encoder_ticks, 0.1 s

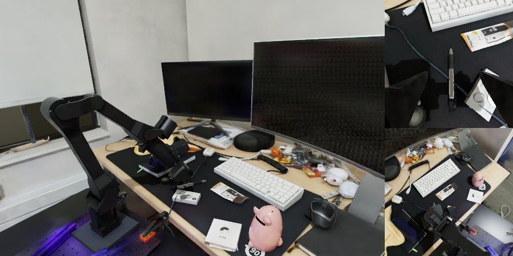R joints -7 75 31 -11 16 23, 295 -84 62, 52 -34 -78, -57 -82 -1, 86. Camera -295 -565 508, 75 56 -33, 58 -81 -5
1967,2899,2402,1920,2229,2306,86

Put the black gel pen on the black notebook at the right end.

1968,2899,2402,1920,2229,2306,84
